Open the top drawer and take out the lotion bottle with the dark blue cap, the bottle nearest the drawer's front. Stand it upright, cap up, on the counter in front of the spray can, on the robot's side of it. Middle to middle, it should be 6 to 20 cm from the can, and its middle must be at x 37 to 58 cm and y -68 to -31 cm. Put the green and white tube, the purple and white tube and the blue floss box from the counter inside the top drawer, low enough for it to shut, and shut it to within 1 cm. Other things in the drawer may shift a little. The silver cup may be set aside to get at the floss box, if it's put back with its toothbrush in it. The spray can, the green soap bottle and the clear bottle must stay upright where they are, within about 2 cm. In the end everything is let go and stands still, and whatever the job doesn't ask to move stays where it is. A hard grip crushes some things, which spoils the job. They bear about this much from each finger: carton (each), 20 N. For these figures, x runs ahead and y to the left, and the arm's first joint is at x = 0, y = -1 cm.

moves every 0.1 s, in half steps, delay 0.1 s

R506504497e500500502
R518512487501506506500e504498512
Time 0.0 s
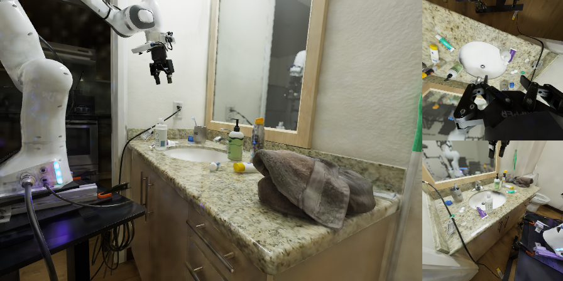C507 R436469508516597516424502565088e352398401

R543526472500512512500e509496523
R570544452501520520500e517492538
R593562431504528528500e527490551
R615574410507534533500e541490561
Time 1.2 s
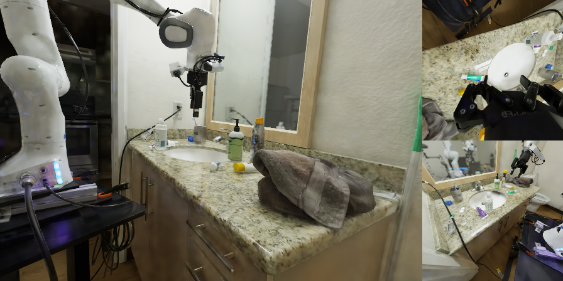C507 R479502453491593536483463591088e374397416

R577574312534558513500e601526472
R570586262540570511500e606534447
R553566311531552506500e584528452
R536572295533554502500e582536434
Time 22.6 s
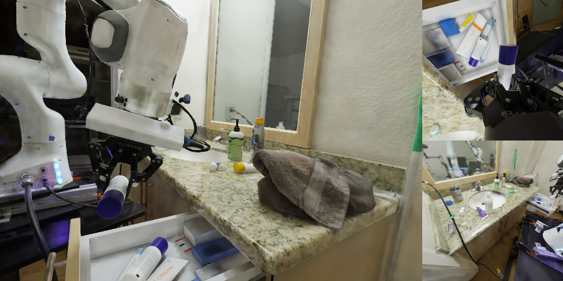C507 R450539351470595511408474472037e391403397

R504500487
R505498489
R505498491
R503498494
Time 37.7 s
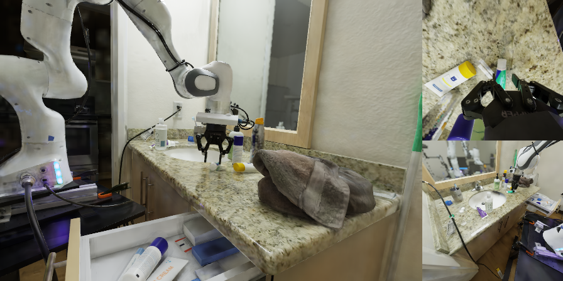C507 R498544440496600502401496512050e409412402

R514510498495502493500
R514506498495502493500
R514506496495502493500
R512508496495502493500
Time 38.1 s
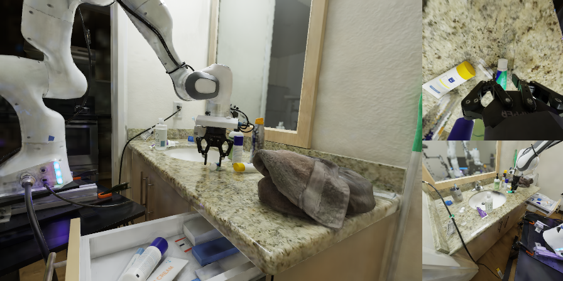C507 R499546440497600502401496512050e410413402

R508508497495502495500
R504506499
R500504500498500498460
R498502498500500500460
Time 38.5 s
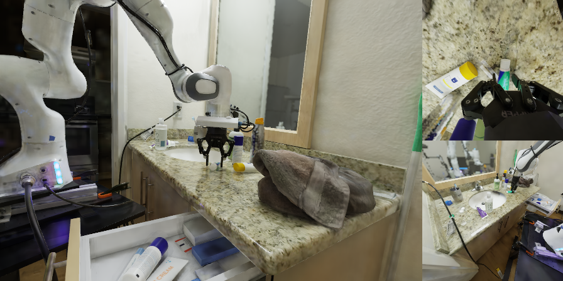C507 R500546440499600500401499513049e411413403

R498502498500500500460
R498502498500500500463
R498502498500500500470
R496502499500500500471
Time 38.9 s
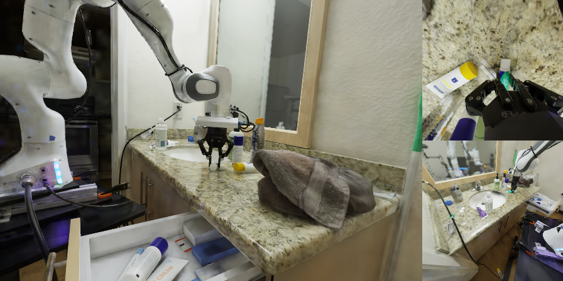C507 R500546440500600500401500513029e410413403

R496456499500500500471
R496410499
R496364499
R492330497
R487362496
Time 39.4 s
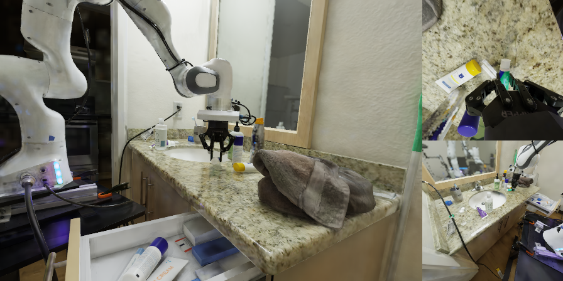C507 R502538440501600501401501515029e407410405

R481408497499496504490
R478454501501496506490
R480482503503496508490
R482492502505496507490
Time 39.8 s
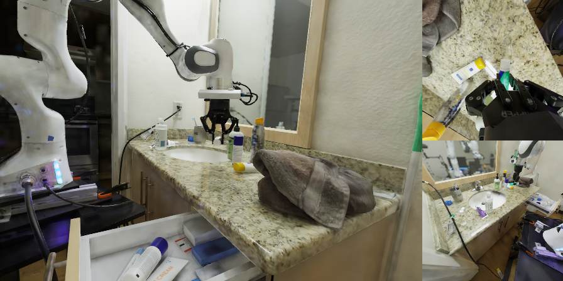C507 R502525439502600498401502515029e399405409

R482492504505496505490
R486490504503496504490
R490492503
R494492501
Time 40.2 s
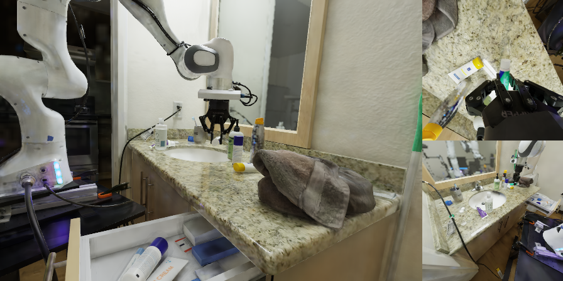C507 R500525439500600500401500513029e399405408

R496492501
R498494498
R500496498
R499500496
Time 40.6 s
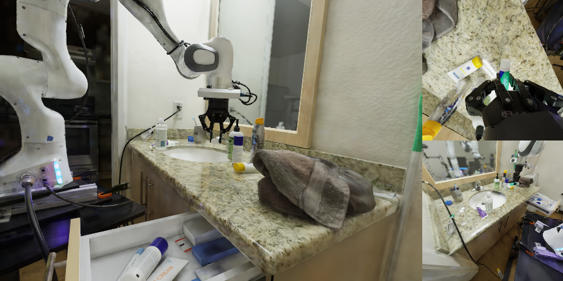C507 R500523440499600500401499513029e398405409

hold
hold
hold
hold
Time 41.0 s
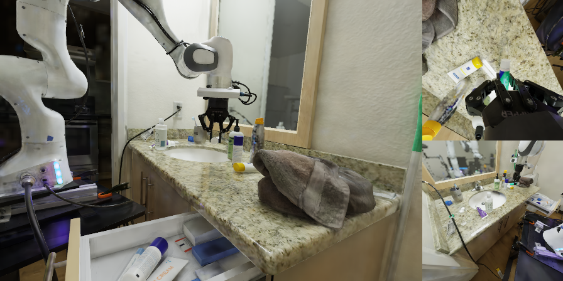C507 R500523439499600500401499513029e397404409

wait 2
R502502498500502500490e502500498
R501504490500508500490e502500498
R499508478500518500490e500500498
R497512464500532502490e497500496
R495518448500544502490e497498496
R493520436498554500490e494498497
R490522425496564501490e492496497
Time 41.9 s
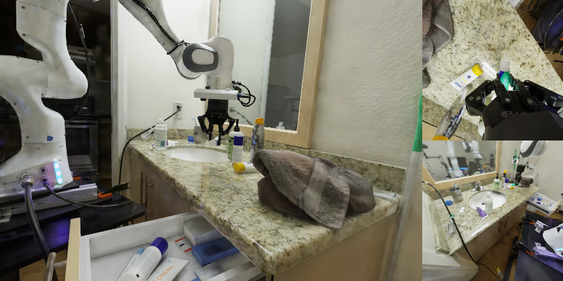C507 R499525433498600500404498526029e397404408

R487524417496574499490e490494497
R481526408496582499490e486494498
R476526400496590499490e483494496
R469526393496596499490e481492497
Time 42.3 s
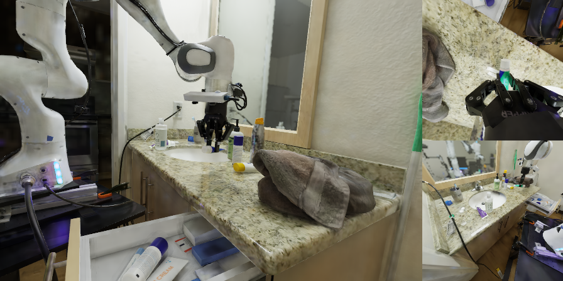C507 R497529420496600499419497558029e396404407

R465526390496602499490e481492497
R458526387495606497490e479492497
R454524385494610497490e479492497
R448524386494614497490e477492497
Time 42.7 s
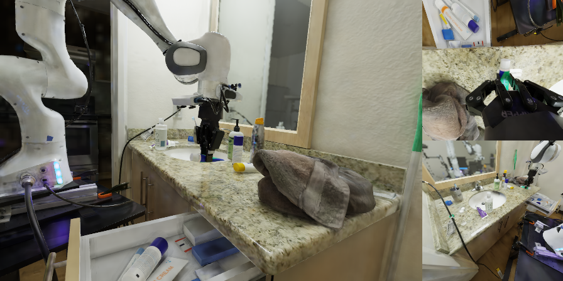C507 R492533402495600499457499590029e394403405

R442522387494616497490e477492497
R438520389495616497490e475492497
R435518394495616497490e475492497
R432518400495614497490e475492497
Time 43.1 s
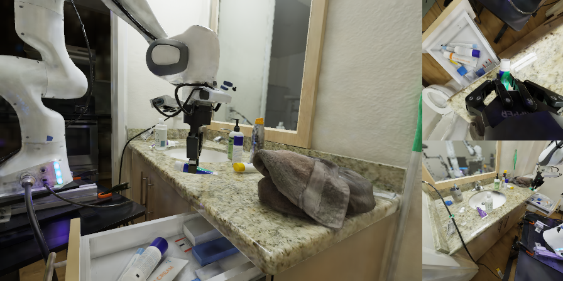C507 R483536384496600499514501599029e391402404

R431516407495612497490e475492497
R430516415497610496490e475492497
R429514421497606496490e475492497
R429514427497602496490e475492497
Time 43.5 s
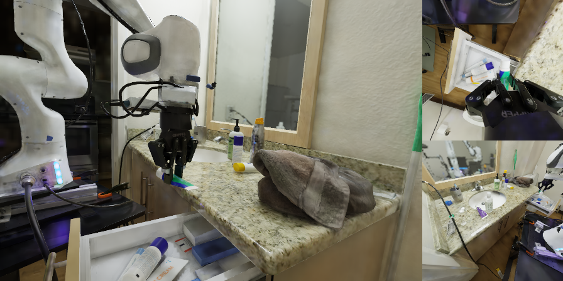C507 R473538368497600500565502576029e388401403

R430512433497596496490e478494499
R436512442499590496490e480494499
R439510452499582496490e482494500
R446510459500572498490e484496500
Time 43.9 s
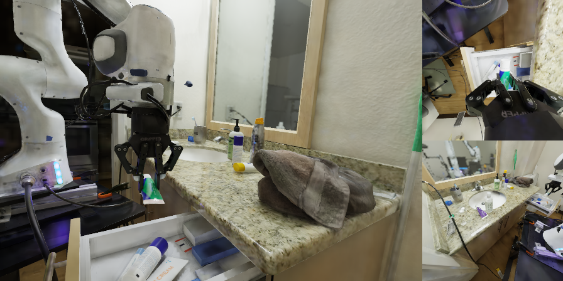C507 R464539356499600500593501538029e384400402

R453510468500562498490e486496500
R462508477500552498490e490498499
R472508488500542500490e492498501
R481506495500528500490e496498501
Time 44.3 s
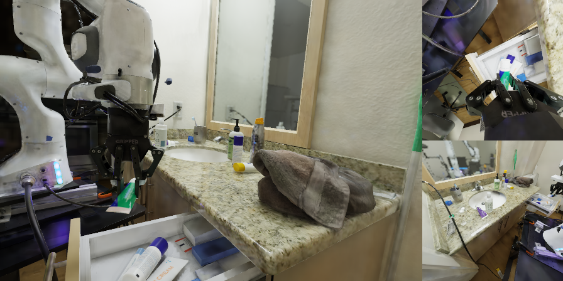C507 R457540350500600501600500508029e382400402

R490506499500518500490e498500500
R496506503500510500490
R499506504500506500490
R499506506
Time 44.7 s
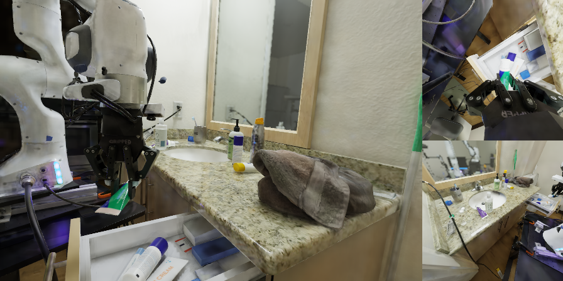C507 R455539349501600501600499500029e381399402

R499506506
R499506504
R501504504
R503504504
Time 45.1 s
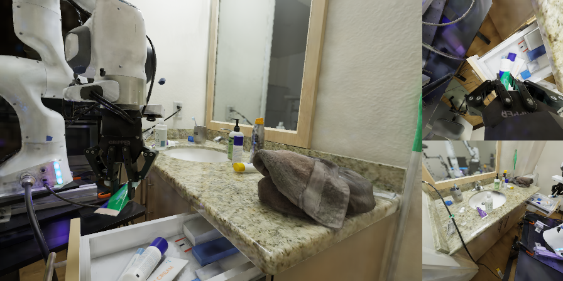C507 R455540349501600501600499498029e381399402

R502502502
hold
hold
hold
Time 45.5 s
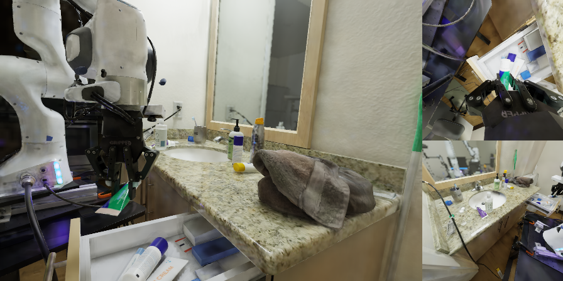C507 R455540349501600501600499498029e381399402

hold
R500526498
R498548498
R496578499
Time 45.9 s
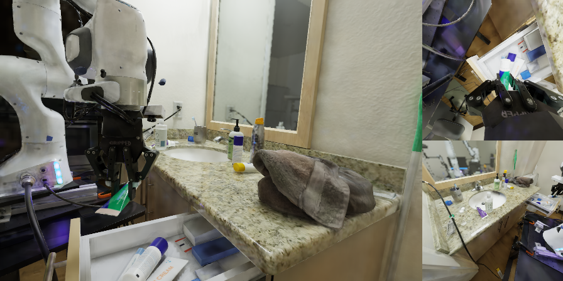C507 R455541349501600500600499498029e382400401

R495600497
R497604494
R497608494
R499608492
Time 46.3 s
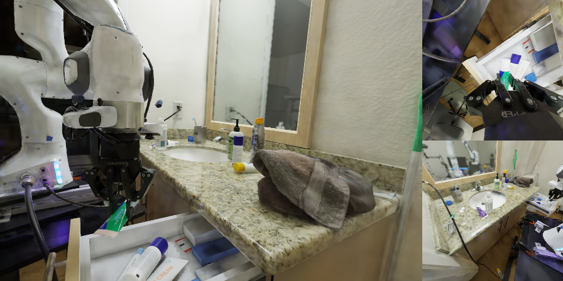C507 R454552350501600500600499498029e388403397

R501590492
R503586492
R505582489
R509572489
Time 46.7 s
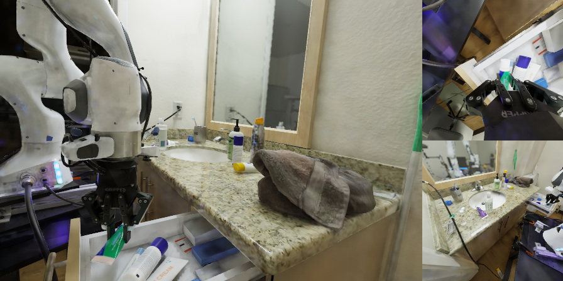C507 R452565350501600500600499497029e396408390

R509564489
R509546489
R509532489
R509520489
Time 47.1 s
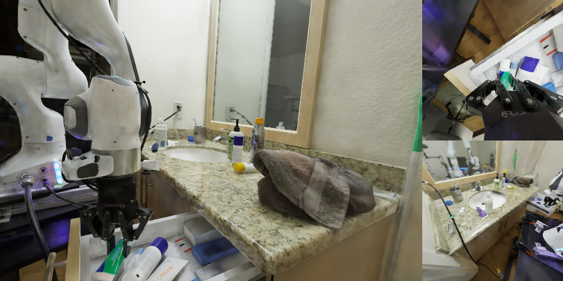C507 R452572350501600500600499497029e401412387

R507512491
R507510491500496502514
R507510491500496502510
R505510493500496502510
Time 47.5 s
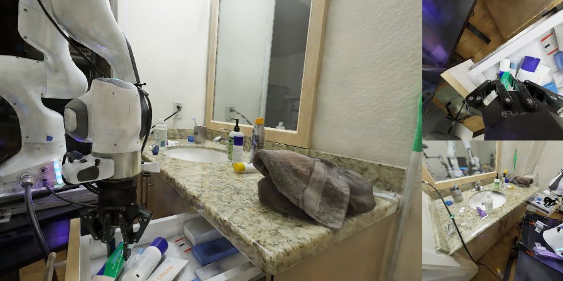C507 R453573349501600500600499497032e402413386

R503510495
R500480498
R498450500
R498400502
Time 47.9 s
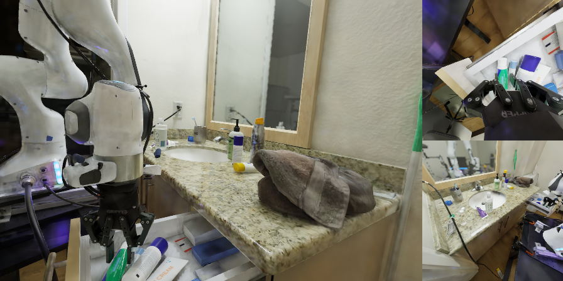C507 R454574348501600500600499498038e402413386

R497358505
R495326509500500500516
R490358514500500500516
R487358520500500500514
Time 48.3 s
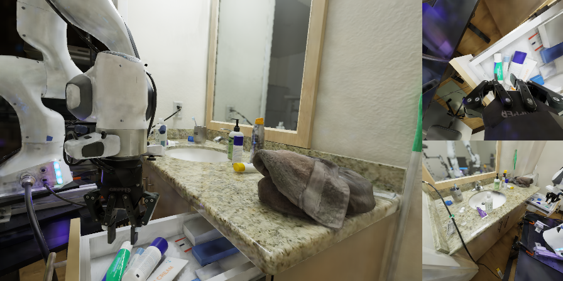C507 R456559346500600500600500498046e395407391

R483360527
R484350530
R488334530
R492326527
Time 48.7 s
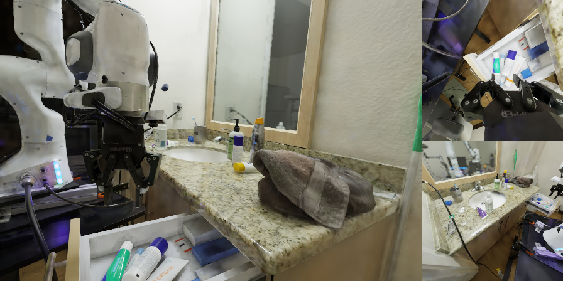C507 R456540347500600500600500499055e383400400

R491370525
R491420523
R491466523
R491492523
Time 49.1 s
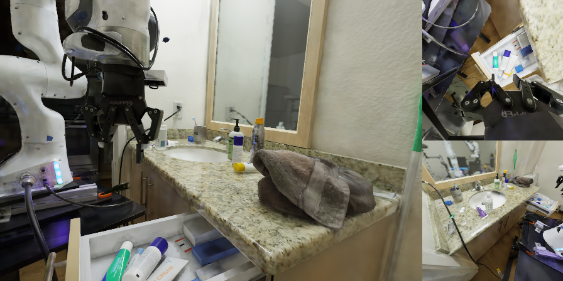C507 R456521347501600499600499499055e372397409

R493500521
R493500521
R495498519
R496496515
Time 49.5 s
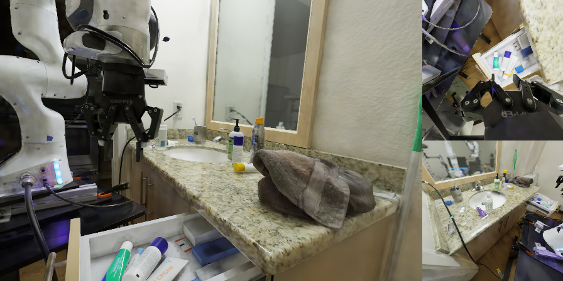C507 R456521348500600500600500499055e371397409

R495494511
R497494506
R496494503
R498496502
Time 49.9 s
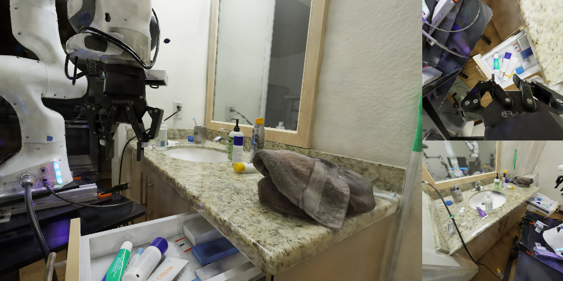C507 R455521350500600500600500499055e371397410

hold
hold
hold
R499502496
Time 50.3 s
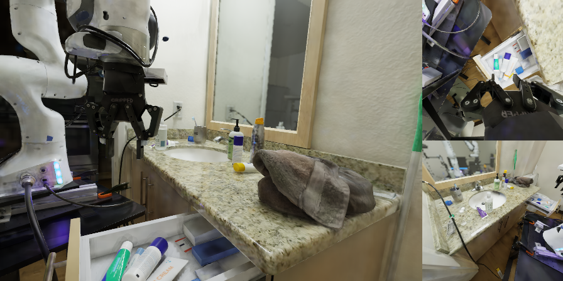C507 R455521350500600500600500498055e370397411

R501502496
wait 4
R509502505500496500500e506500497
R527502522502488502500e513502494
R557502551505476503500e527504490
R591500588507462505500e544506486
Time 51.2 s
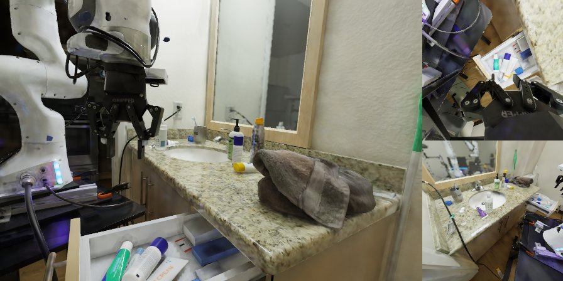C507 R456521352500600500600500500055e371397411

R623502630509448509500e564510483
R647504672512434513500e585516484
R654508713514424514500e604522492
R652512754517414518500e617530502
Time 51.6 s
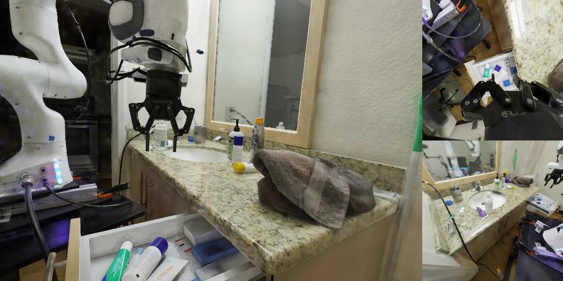C507 R471520372496600503597503526055e376398411

R610514687512436514500e595526503
R596516713512432514500e602532520
R578518746513422518500e607538542
R559520809513408522500e613548569
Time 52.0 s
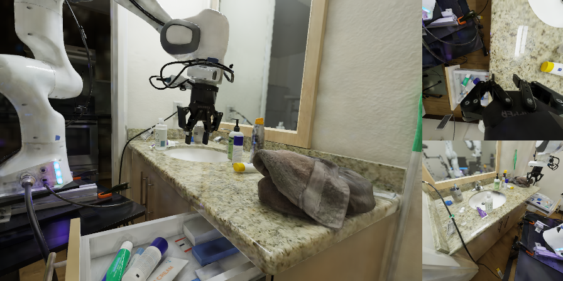C507 R486520408487599507580506560055e388400413

R543518738508430517500e591540558
R518524760508426517500e588548579
R483526775509418521500e580554596
R486520706506438517500e563546578
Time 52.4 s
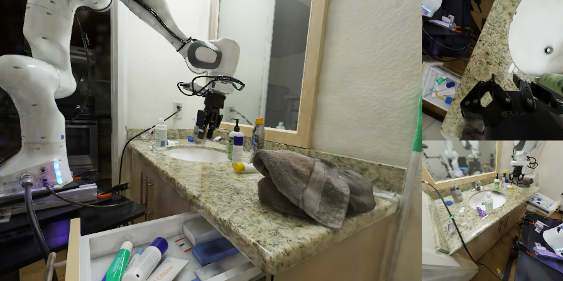C507 R488522451476597505549507587055e398405423

R456524740504430518500e556554599
R422528755505424520500e546560615
R440522692504442516500e535550592
R410526710502438516500e525556606
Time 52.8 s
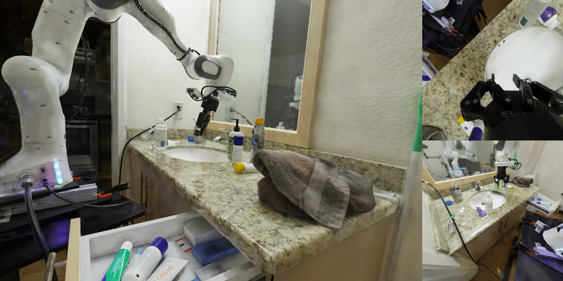C507 R477523488466594499514506599055e404410435

R387528707502434518500e513560611
R360528713503428520500e502566621
R346530703502430518500e493568622
R358530669500440514500e487564609
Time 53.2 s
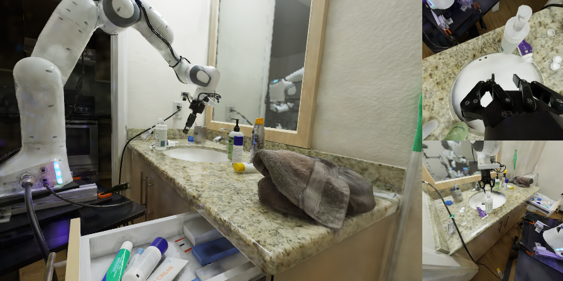C507 R457525519460591490480502598055e404416449

R390528624500452512500e488556588
R436522577499468508500e494544561
R479518539499482504500e501534538
R508514515498492502500
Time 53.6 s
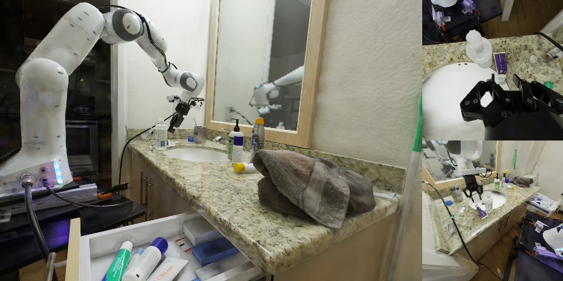C507 R437528538458588480457499590055e401422461

R517512504
R516510502
R514510502
R512512502
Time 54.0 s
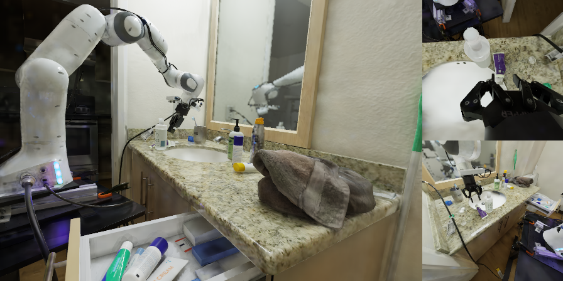C507 R437528539457588480455499589055e401423462

R510512503
R508510501
R504506501
hold
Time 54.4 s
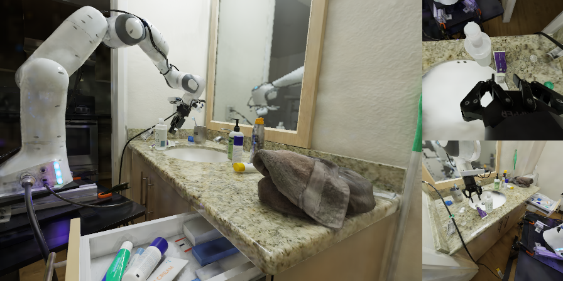C507 R438529539457588479455499589055e402425463

hold
R498496500
hold
R499498496
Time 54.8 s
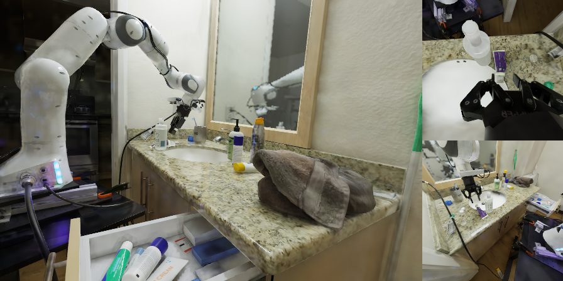C507 R438529540458588478454500589055e402425464

R499498496
R499498496
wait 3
R497526496
R497554496
R497582496
R500602500502498498500
R502594502
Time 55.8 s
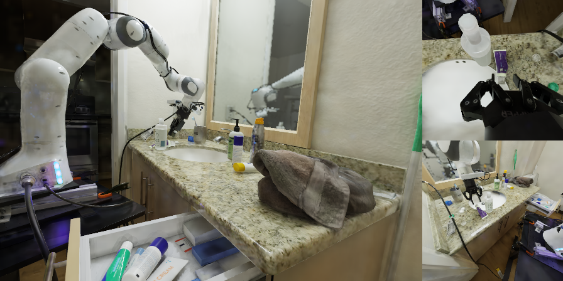C507 R438534539457588478455500589055e403427465

R503576504
R503546504
R505526505
R505514505
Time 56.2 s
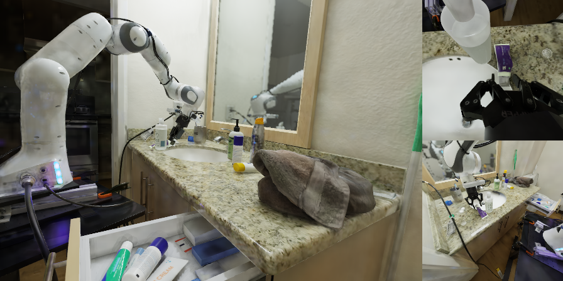C507 R437544539456587477455500589055e404430467

R505510505
R505510505
R505510503
R502510502
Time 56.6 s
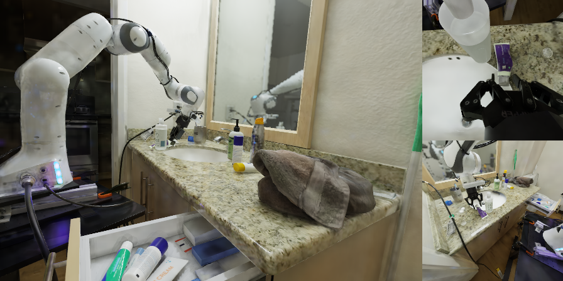C507 R438544539457588478454500589055e404430467

R500510500
R500506498500500498460
R501504496498500498460
R501502496498500498460
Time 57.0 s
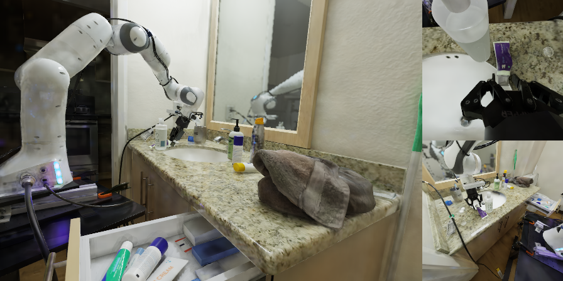C507 R437546540458588479454499589047e404430467

R504500497498500500460
R502500498498500500469
R502500500498500500472
R502500500498500500472
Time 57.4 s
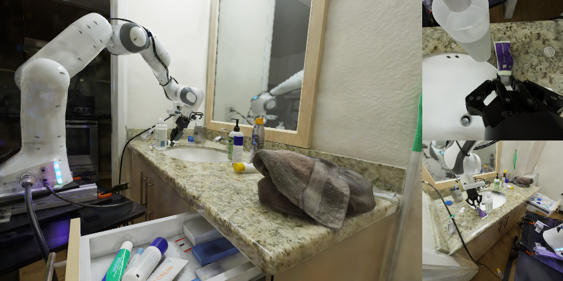C507 R438546539458588478454500589028e404430467

R502500500498500500472
R502454500
R502408500
R500364500
R498332500
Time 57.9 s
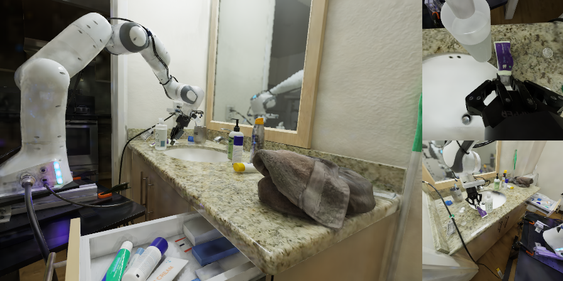C507 R438542539458588477453500588028e404429467

R496364499
R495412497
R493460495
R493488495
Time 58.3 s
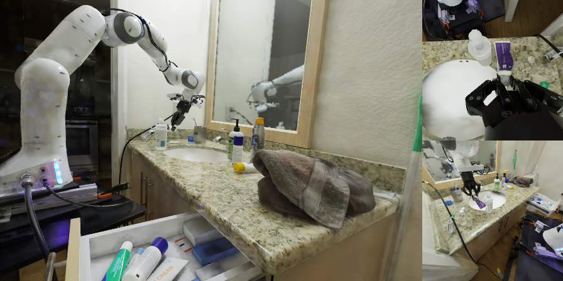C507 R439524540459589478453500588028e401423463

R493496495
R495496497
R495496497
R498496498
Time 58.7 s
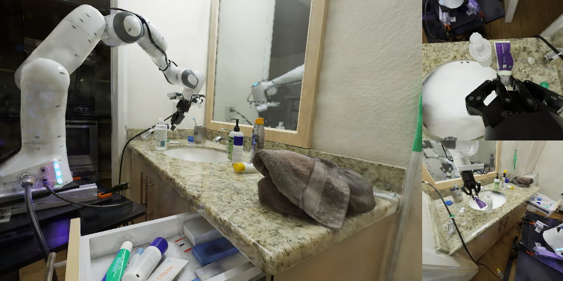C507 R438523539459588477453501588028e401423463

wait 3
R498498502
R498498502
R497498505
R497498505
R497498505
R497474505
R499452506
R499410506
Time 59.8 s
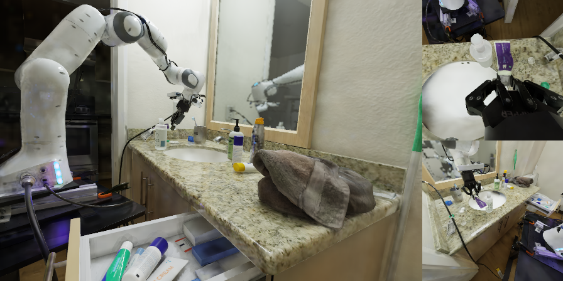C507 R438522539458588477453501588028e400423462

R499378506
R490366483
R480368460
R471398437
